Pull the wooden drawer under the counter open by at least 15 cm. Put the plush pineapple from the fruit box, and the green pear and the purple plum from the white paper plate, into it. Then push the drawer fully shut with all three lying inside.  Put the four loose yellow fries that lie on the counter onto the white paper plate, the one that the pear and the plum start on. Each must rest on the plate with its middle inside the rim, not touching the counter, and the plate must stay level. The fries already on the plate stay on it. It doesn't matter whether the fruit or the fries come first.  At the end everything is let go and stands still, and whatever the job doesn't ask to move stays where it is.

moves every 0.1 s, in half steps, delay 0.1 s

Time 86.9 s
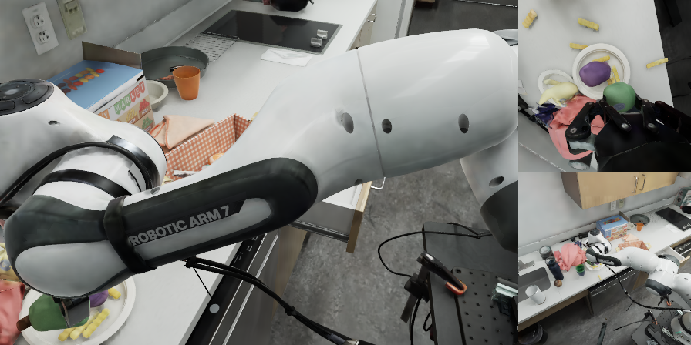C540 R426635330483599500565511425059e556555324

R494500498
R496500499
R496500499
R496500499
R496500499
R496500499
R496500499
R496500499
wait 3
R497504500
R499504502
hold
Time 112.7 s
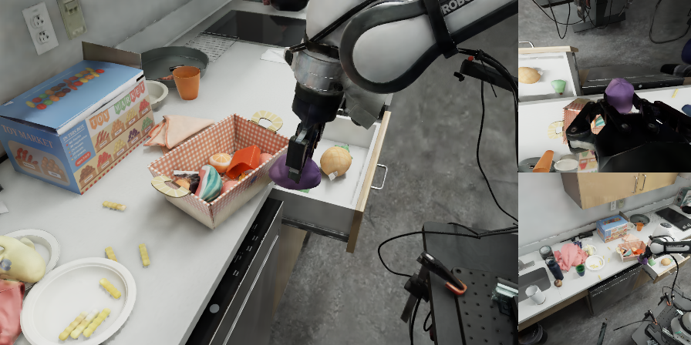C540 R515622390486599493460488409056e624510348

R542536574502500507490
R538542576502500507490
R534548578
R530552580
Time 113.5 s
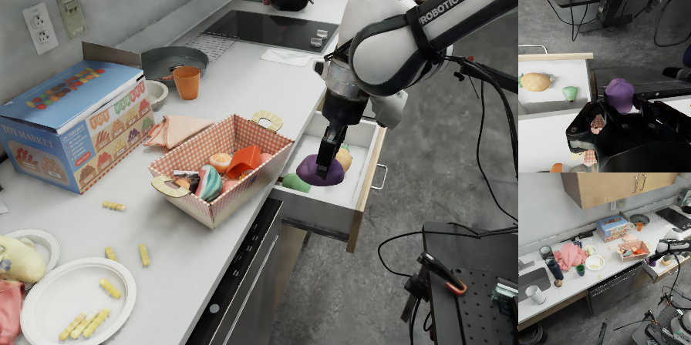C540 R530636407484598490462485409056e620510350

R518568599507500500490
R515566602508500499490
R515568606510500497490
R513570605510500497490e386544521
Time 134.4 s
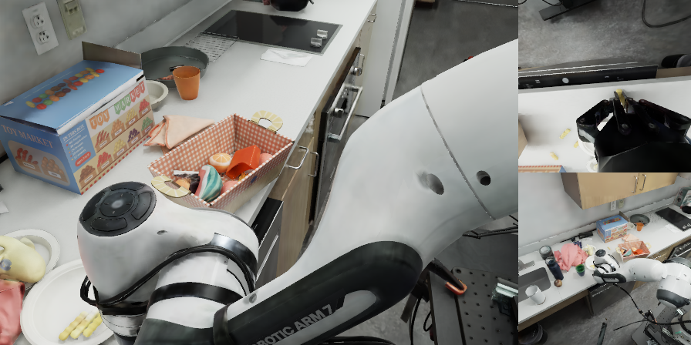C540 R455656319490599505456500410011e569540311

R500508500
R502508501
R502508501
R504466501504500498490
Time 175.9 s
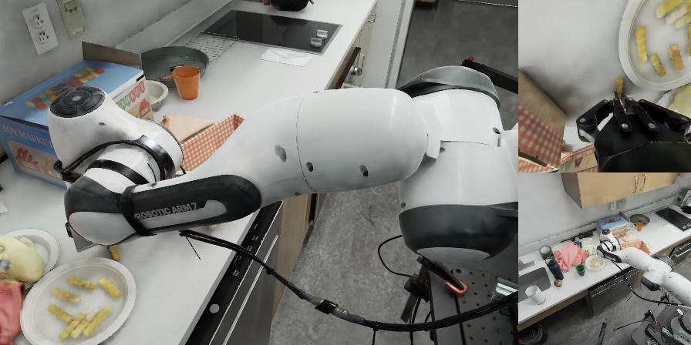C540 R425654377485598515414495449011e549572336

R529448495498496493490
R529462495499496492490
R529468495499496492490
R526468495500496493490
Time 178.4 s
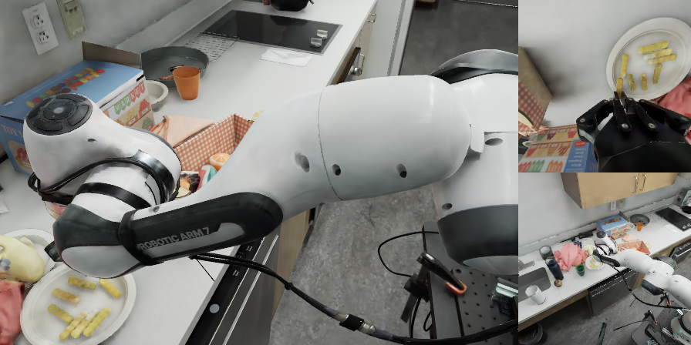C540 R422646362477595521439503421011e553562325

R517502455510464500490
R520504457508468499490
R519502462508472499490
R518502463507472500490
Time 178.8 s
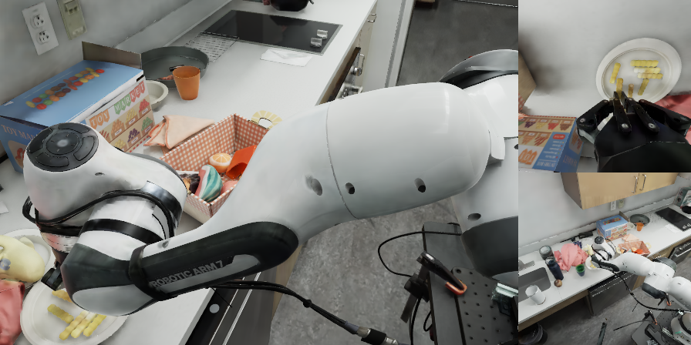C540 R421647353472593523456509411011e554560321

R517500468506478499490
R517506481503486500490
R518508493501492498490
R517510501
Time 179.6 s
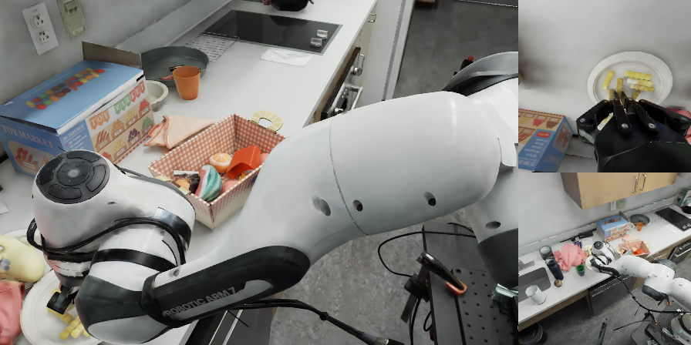C540 R422651348469592523467512406011e555559318

R508508506497500500514
R507504508497500500513
R505502506497500500513
R505500506497500500506
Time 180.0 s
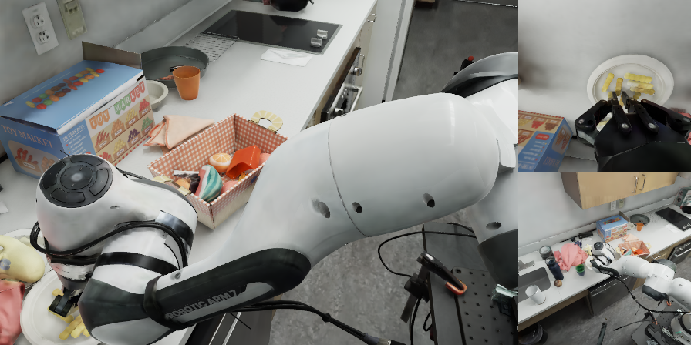C540 R422653347469592523467512406021e555559318

R505500506
R505500506
R505498504
R506496499
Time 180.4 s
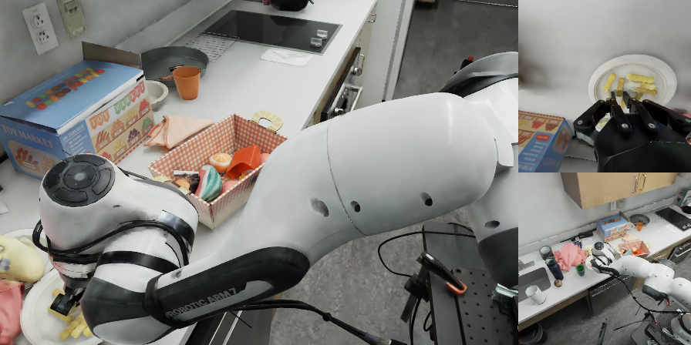C540 R422653349469592523468512406024e555559318

R505496496
R504496495
R502496497
R501498498
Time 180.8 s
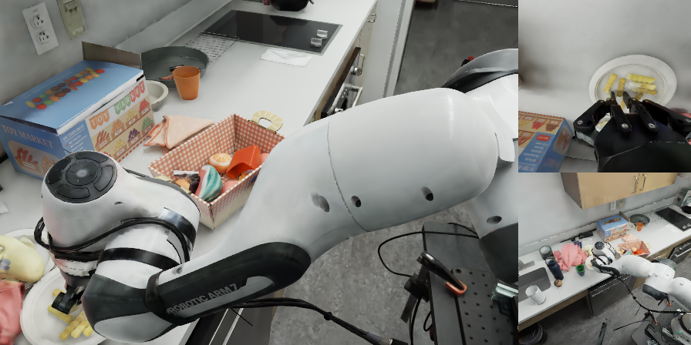C540 R423653349469593522468511406024e555558319

hold
hold
hold
hold
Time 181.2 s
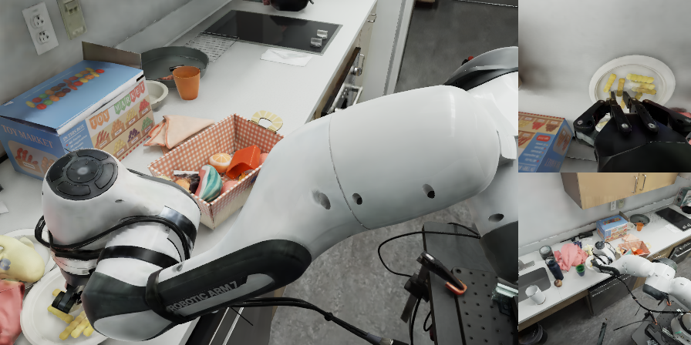C540 R423652348469593521467511406024e556558319

R505464494
R513426490
R520392487
R530374487
R559384482504502495540
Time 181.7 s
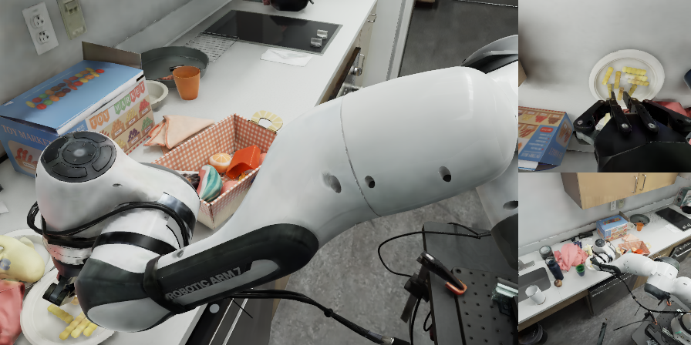C540 R422643347467592520468509406024e558553318

R584400479505502494540
R603430473506502492540
R609454472506504492540
R603470477505506494540
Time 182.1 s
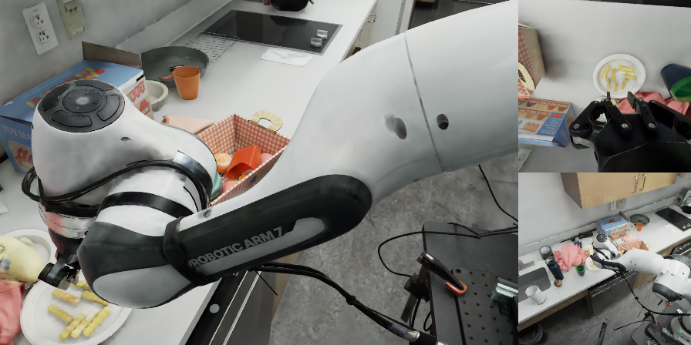C540 R430628342467592520469509405047e566541316

R576482490502506497536
R561482496503506500527
R548482503504506501518
R542480504506506502510
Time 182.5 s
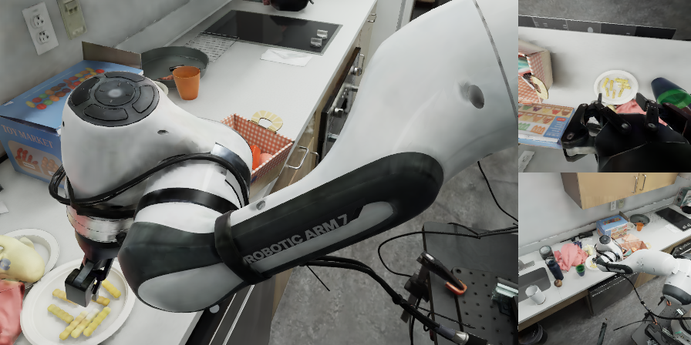C540 R441626338470593519470509405081e574533314

R534480501506506502500
R529480502505506504500
R522480504505508504500
R518480506506508505500
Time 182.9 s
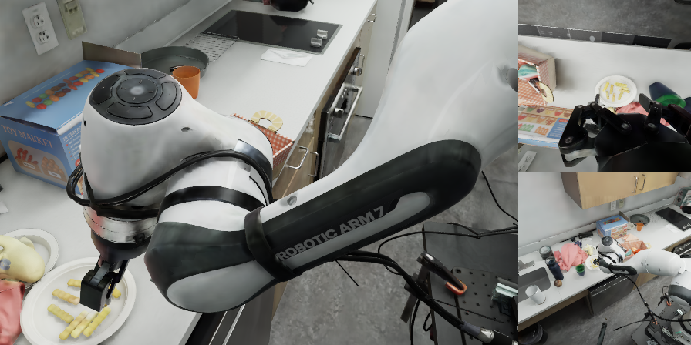C540 R446625337470594519470509405087e579529314

R517480508506508505500
R515480506506506505500
R511482508505506504500
R504484511505506504500
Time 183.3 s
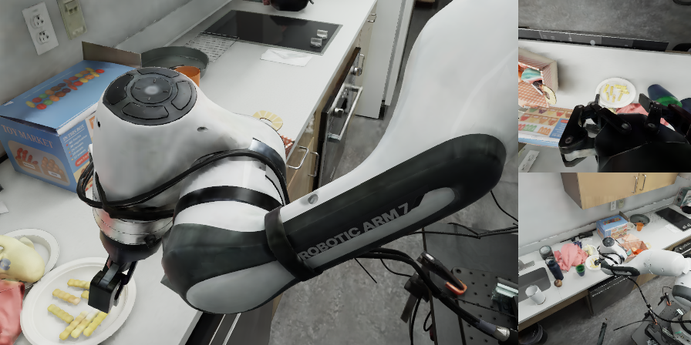C540 R449624336470594519470510405087e581527314

R500484513505506504500
R496484515508506503500
R495486514508506503500
R495486514508506503500
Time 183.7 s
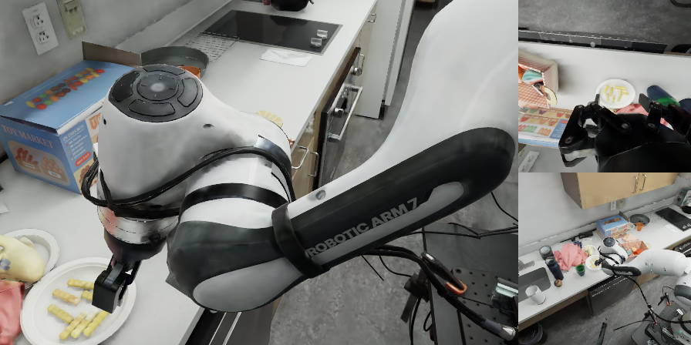C540 R450623336470594519470510405087e582526315

R494488511505506504500
R495492506503504502500
R496496505
R496498502
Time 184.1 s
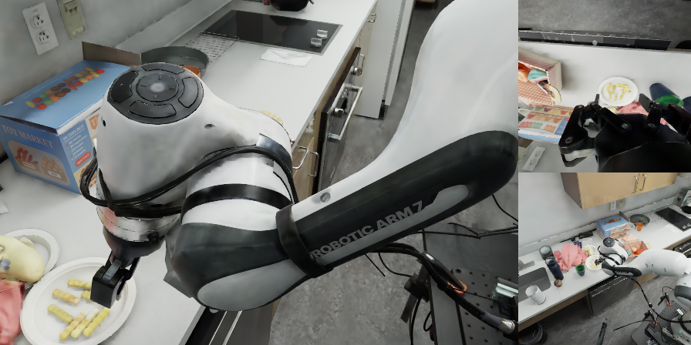C540 R450622337469593522467511406087e583526314

hold
hold
hold
hold
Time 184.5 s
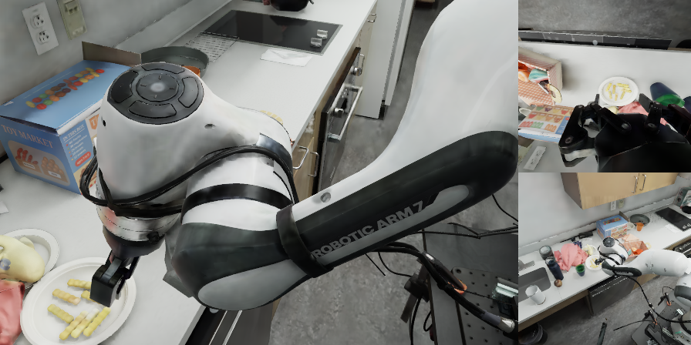C540 R450622337469593522467511406087e583526314

hold
hold
hold
hold
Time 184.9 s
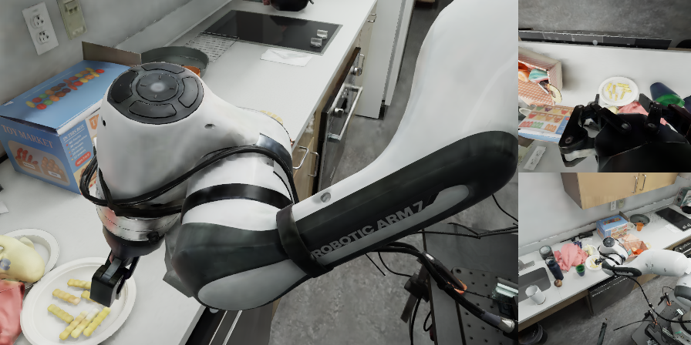C540 R450622337469593522467511406087e583526314

hold
hold
hold
hold
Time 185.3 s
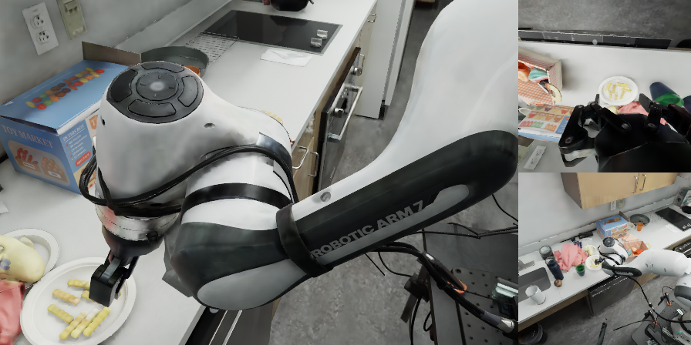C540 R450621337469593522467511406087e583526314

done
